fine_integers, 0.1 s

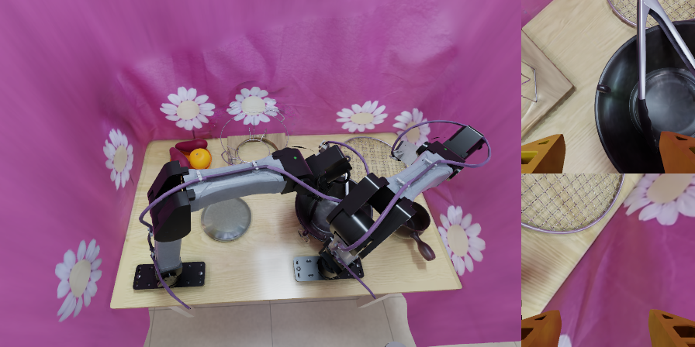R 221 -516 198, 48 -41 -77, 57 -52 63, 52. L 200 -184 197, 52 -31 -79, -64 -75 -13, 55. Camera -199 -13 848, 54 -4 -84, -5 -100 1
22053,-51643,19806,22802,10136,3771,5237,19974,-18449,19672,26824,-10609,9675,5473

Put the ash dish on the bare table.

22051,-51643,19803,22809,10148,3759,5227,19991,-18406,19790,26903,-10414,9688,5572
